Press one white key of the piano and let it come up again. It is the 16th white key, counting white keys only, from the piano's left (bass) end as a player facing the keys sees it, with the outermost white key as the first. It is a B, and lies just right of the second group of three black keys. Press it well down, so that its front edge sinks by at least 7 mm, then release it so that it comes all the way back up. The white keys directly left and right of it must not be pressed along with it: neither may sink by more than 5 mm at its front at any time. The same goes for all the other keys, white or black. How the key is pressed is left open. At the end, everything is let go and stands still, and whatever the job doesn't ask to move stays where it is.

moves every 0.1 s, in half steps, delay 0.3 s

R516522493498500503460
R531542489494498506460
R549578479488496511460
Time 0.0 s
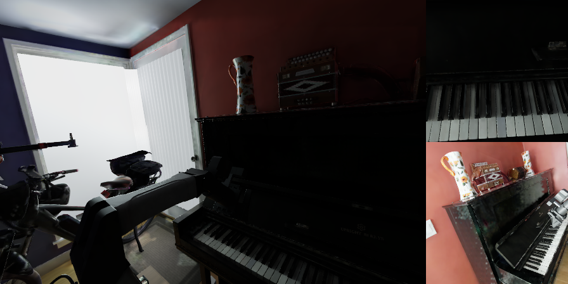C510 R515595386552567553573497431074

R558618472479494518463
R555648469475492524484
R547658466474488526500
R541654469475488524500
R535652470478488524500
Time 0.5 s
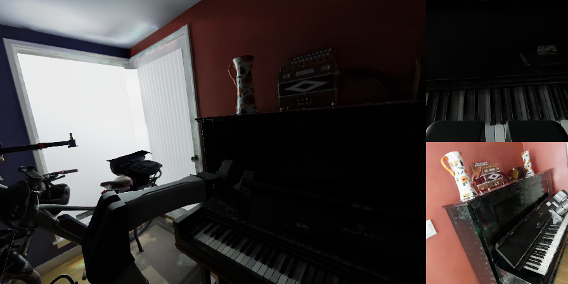C510 R525600384553567552572497430000

R519642474479488522500
R506632475481490523500
R494606480487492518500
R490588482490496512500
R484568480491498511500
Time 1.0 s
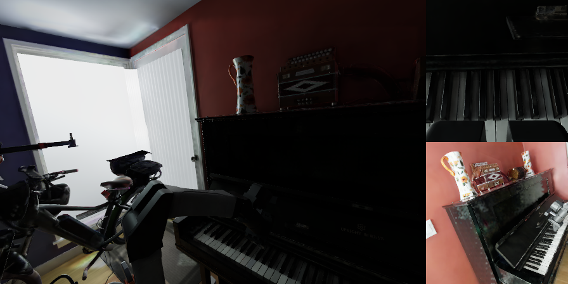C510 R536623381543578546575497434000

R481558481491498514500
R481552481491498514500
R483550482491498514500
R484550480493500512500
R484548480491500511500
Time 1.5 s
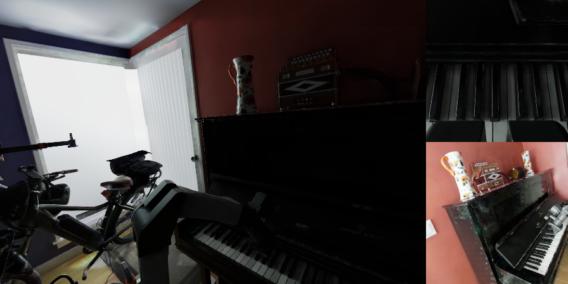C510 R537630381541579545576497435000

R485540483492500509500
R492522490496500507500
R496508495
R498502496
hold
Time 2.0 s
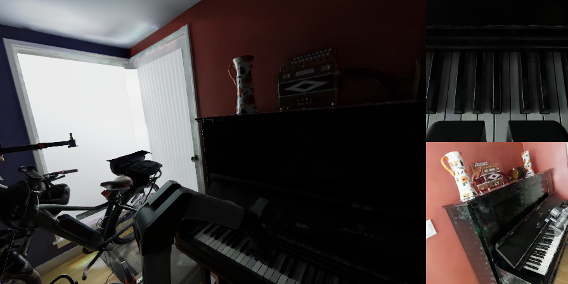C510 R535635379537582543577499436000

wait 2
R508516503
R518530505
R522542507
R519538507
R512526507
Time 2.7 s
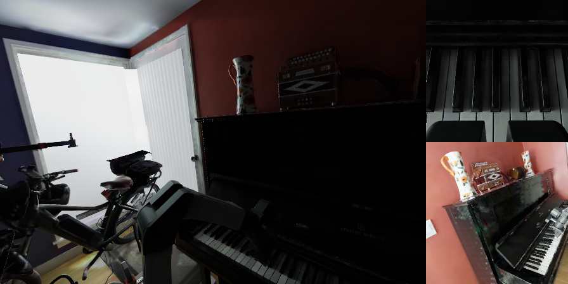C510 R535637378536583543577499436000

R508522505
R507520504
R507518504
R505516503
R505516503
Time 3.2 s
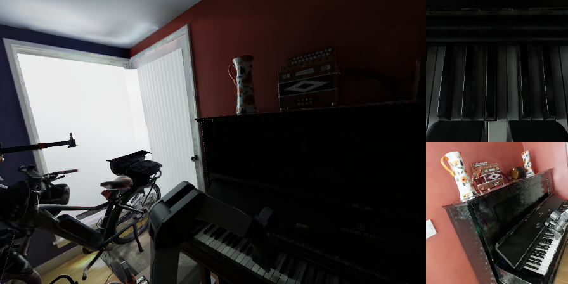C510 R538644379536583542577500436000

R503514502
R503516502
R503516502
R503512502
R503510502
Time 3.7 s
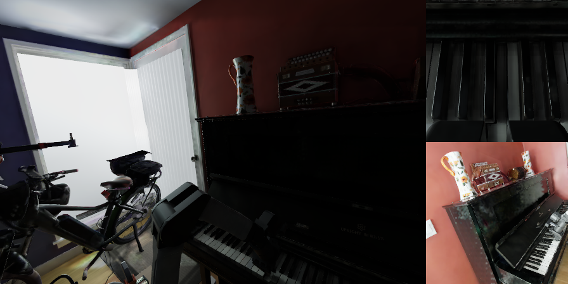C510 R538647379536583542577500436000

R503510502
R503510502
R503510502
R503510502
R503510502
R503510502
R503490502
R503470502
R500438500
R501406498
R508374495506500487540
R518350497510500480540
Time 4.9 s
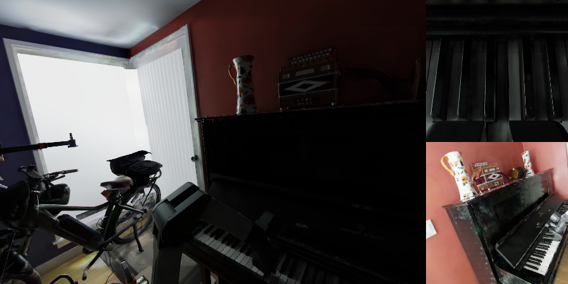C510 R536648378534585541577501436000

R518356495511500479540
R515372495513500480540
R511404497511500483526
R510422499509500486513
R513438506507498485500
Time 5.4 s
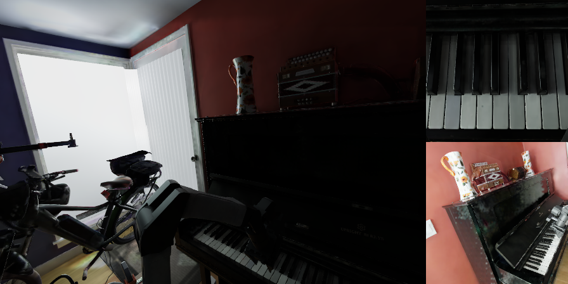C510 R532632373531587539576502436054

R518446509507498485500
R519448512508500484500
R519448512509500486500
R517450511509500486500
R519450512509500486500
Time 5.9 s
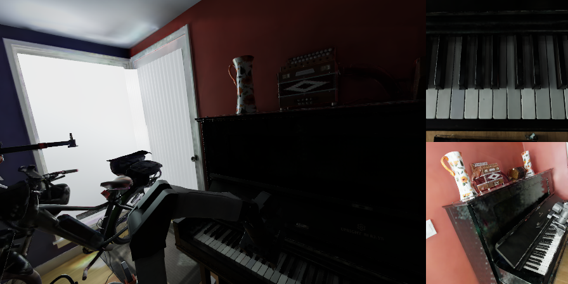C510 R531627372531586539577501436075

R515456510507500488500
R510472506505500492500
R503492502
hold
R500504500
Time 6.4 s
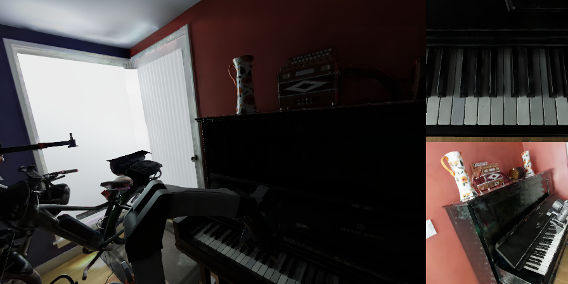C510 R533621373536583542577499436075

R500504500
R500504500
R500504500
R500504500
R498504499
R498504499
R498504499
R498504499
R498504499
R498504499
R498504499
R498504499
R498504499
R498504499
R498504499
R498504499
R498504499
R498504499
R498504499
R498504499
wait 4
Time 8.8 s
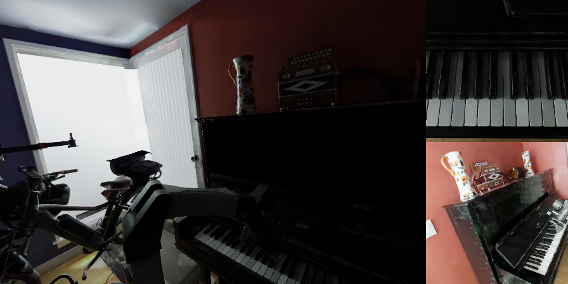C510 R533621373537583543577499436075

done
